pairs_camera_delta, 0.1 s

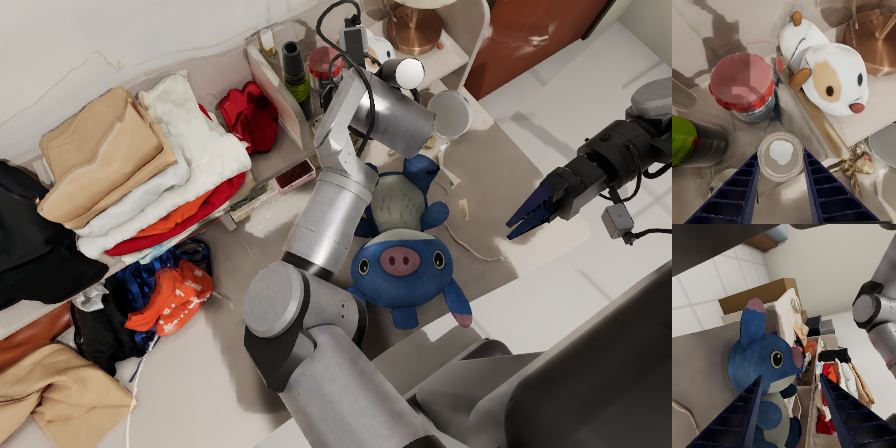R 285 9 697, -75 66 5, -36 -34 -87, 59. L 30 -234 798, -9 -39 92, 99 -14 4, 42. Camera 854, 0 -33 -94

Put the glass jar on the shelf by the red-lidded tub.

R: position x=+0 y=+0 z=+0 rotation rx=+0.1 ry=+0.0 rz=+0.1 grip=+1 | L: position x=+2 y=-2 z=+3 rotation rx=+0.1 ry=+0.1 rz=+0.2 grip=-42
